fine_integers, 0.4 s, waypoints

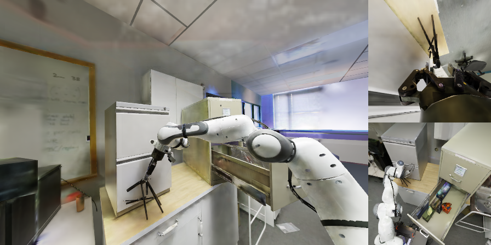R 712 327 235, 20 46 -87, -91 41 1, 61. Camera 49 521 540, 81 -59 2, -59 -81 -3
71165,32722,23521,-14547,22489,4010,6059

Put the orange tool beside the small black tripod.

68906,18714,32584,-9855,25850,3361,6033
